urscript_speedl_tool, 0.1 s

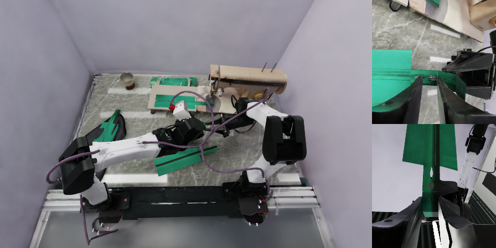R 107 681 389, -92 38 -9, 17 18 -97, 24. L 65 672 383, 31 49 82, 81 -58 4, 24. Camera 861, 2 86 51, 100 -2 0

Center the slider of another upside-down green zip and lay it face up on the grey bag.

speedl(in_tool([0.000, 0.000, 0.000, 0.11, 0.04, -0.06]), a=5) # right
rq_move(255) # right
speedl(in_tool([0.000, 0.001, 0.005, -0.01, 0.00, 0.04]), a=5) # left
rq_move(255) # left
